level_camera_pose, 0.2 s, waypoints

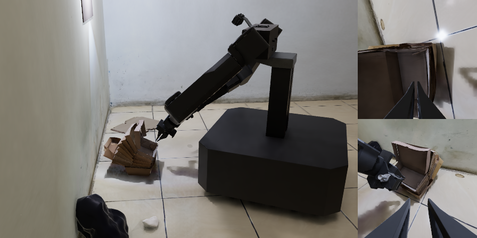R -26 688 1893, -78 34 -53, -54 6 84, 29. L -107 753 1761, -56 80 22, 79 60 -14, 4. Camera 903, 0 34 94, 100 0 0
R494672723422534447446506584029 L473688690444580522579560486004

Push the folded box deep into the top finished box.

R489678716419539456458514590030 L478681678446581523580558484009
